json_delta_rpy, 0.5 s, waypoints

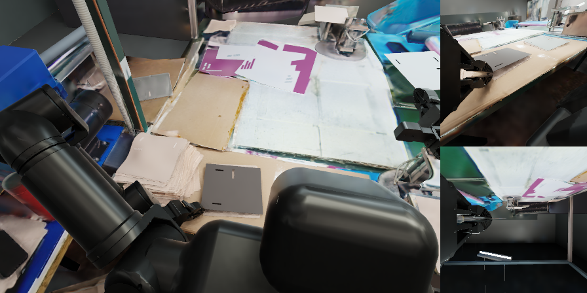R 656 -371 308, 99 13 0, 0 0 100, 2. L 260 240 27, 58 -46 -67, -52 42 -74, 5. Camera -64 100 802, 61 13 -78, 21 -98 0

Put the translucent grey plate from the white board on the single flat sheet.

{"right": {"position": {"x": 0.0, "y": -0.1, "z": -0.1}, "grip": 0.00}, "left": {"position": {"x": -2.2, "y": 1.1, "z": -7.5}, "rotation": {"roll": 0.7, "pitch": 1.6, "yaw": 0.3}, "grip": 0.25}}
